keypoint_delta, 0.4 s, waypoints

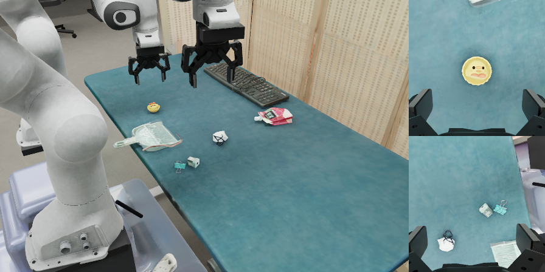R 19 369 759, 0 100 1, -96 0 -28, 85. L -198 547 1133, 0 100 0, -95 0 -30, 85. Camera 677, 0 57 82, 100 0 0

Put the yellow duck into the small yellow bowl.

R500500500504500501496500498 L503499501496500499504500502
